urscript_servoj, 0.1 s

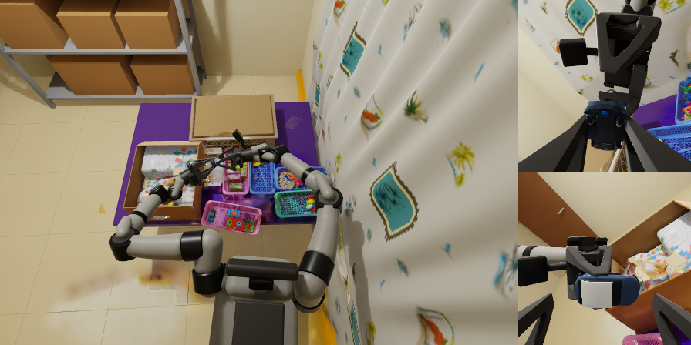R joints -82 13 -80 -65 106 21 -56, 455 198 346, -22 97 -13, 76 8 -65, 89. L joints -33 83 -50 -101 25 -63 -4, 441 229 342, 55 -82 17, -53 -50 -68, 30. Camera -118 8 1329, 48 2 -88, 9 -100 2
servoj([-1.4316, 0.2200, -1.4044, -1.1293, 1.8474, 0.3650, -0.9729]) # right
rq_move(3) # right
servoj([-0.5842, 1.4435, -0.8778, -1.7711, 0.4372, -1.0923, -0.0732]) # left
rq_move(169) # left

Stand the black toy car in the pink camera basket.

servoj([-1.4161, 0.1711, -1.3987, -1.1139, 1.8595, 0.3594, -0.9265]) # right
rq_move(0) # right
servoj([-0.5839, 1.4435, -0.8778, -1.7711, 0.4396, -1.0923, -0.0732]) # left
rq_move(188) # left
